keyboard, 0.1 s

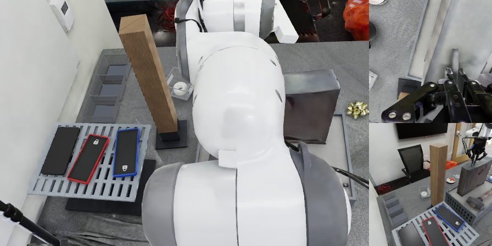R 50 700 612, 0 100 -1, 13 -1 -99, 11. Camera 1066, -13 81 57, 99 16 0

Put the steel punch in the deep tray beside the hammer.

> a1 r13 s1 x11
